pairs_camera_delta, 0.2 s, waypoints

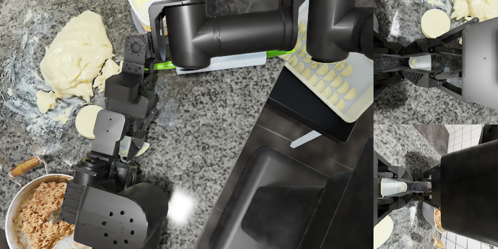R -136 61 699, -21 92 33, -97 -24 5, 24. L -143 93 731, 6 -3 100, 97 24 -5, 23. Camera 752, 0 -19 -98

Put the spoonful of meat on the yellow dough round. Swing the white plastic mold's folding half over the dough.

R: position x=+5 y=-22 z=-9 rotation rx=-0.1 ry=-0.1 rz=-0.1 grip=-4 | L: position x=-1 y=+1 z=+0 rotation rx=-0.1 ry=-0.2 rz=-0.1 grip=-7
